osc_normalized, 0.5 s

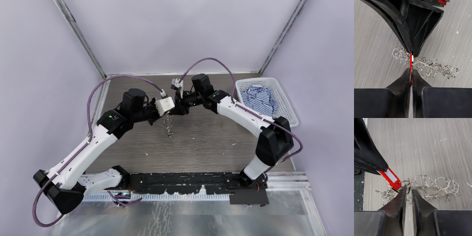R 284 56 223, -1 93 -37, 96 -9 -26, 9. L 256 88 258, 48 -69 -54, -88 -37 -31, 3. Camera -112 15 856, 49 2 -87, 0 -100 -3

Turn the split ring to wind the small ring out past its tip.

[0.000, 0.000, 0.000, 0.000, 0.000, 0.000, 0.79, 0.003, 0.003, 0.001, 0.000, 0.000, 0.000, 1.00]
